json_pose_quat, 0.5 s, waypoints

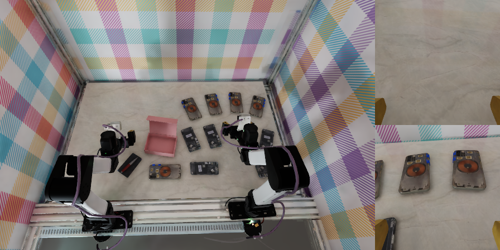R 395 -295 93, 92 4 -39, 1 -100 -6, 93. L 391 277 67, 87 -3 -49, -1 -100 4, 93. Camera -123 7 965, 51 -6 -86, -8 -100 2
{"right": {"position": [0.395, -0.295, 0.093], "rotation": [0.031, -0.834, 0.012, -0.550], "gripper": 0.093}, "left": {"position": [0.391, 0.277, 0.067], "rotation": [0.019, 0.863, 0.006, 0.504], "gripper": 0.093}}

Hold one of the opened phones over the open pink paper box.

{"right": {"position": [0.440, -0.272, 0.089], "rotation": [0.027, -0.867, -0.005, -0.497]}, "left": {"position": [0.349, 0.274, 0.067], "rotation": [0.053, 0.875, -0.087, 0.473], "gripper": 0.032}}
